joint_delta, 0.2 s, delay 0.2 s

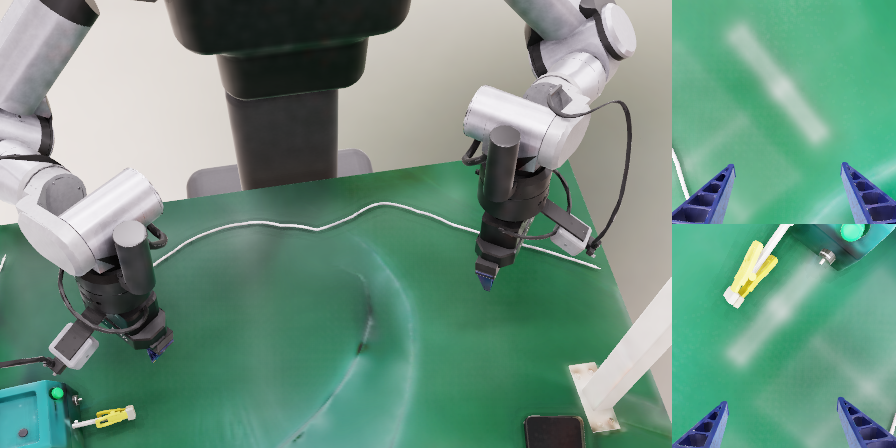R joints -32 -47 19 -113 -48 109 -3, 345 -278 103, 12 -13 -98, -73 -68 0, 71. L joints -21 45 -16 -127 43 109 -7, 317 246 100, 19 6 -98, 79 -60 11, 70. Camera 804 -78 1123, -50 9 -86, 17 99 0

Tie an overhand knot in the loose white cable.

R554492454514467501755499 L520513472481518500189499
